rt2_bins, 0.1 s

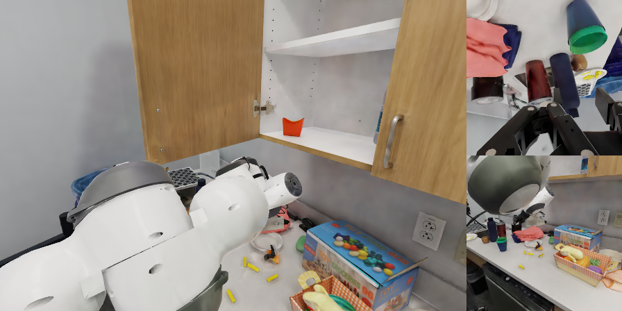R 563 345 229, -14 77 -62, -98 -4 18, 42. Camera 248 -382 700, 36 88 -30, 93 -37 0

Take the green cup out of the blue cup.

0 125 133 124 127 128 129 136
